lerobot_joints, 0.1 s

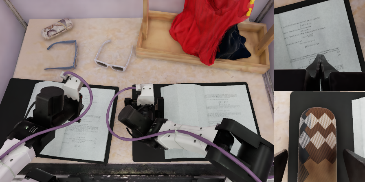R joints 59 104 52 0 45 41, 292 -24 46, 82 0 -57, 1 -100 2, 87. L joints -20 58 34 -17 0 0, 273 206 123, 71 -26 -66, -35 -94 0, 0. Camera 3 -17 841, 41 3 -91, 1 -100 -3
{"right_j1.pos": 58.9, "right_j2.pos": 104.4, "right_j3.pos": 52.3, "right_j4.pos": -0.4, "right_j5.pos": 45.5, "right_j6.pos": 40.9, "right_grip.pos": 99, "left_j1.pos": -20.1, "left_j2.pos": 58.3, "left_j3.pos": 34.3, "left_j4.pos": -16.9, "left_j5.pos": 0.3, "left_j6.pos": 0.1, "left_grip.pos": 0}

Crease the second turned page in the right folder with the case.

{"right_j1.pos": 58.9, "right_j2.pos": 105.8, "right_j3.pos": 50.3, "right_j4.pos": 3.3, "right_j5.pos": 45.2, "right_j6.pos": 41.0, "right_grip.pos": 100, "left_j1.pos": -20.1, "left_j2.pos": 58.3, "left_j3.pos": 34.3, "left_j4.pos": -16.9, "left_j5.pos": 0.3, "left_j6.pos": 0.1, "left_grip.pos": 0}
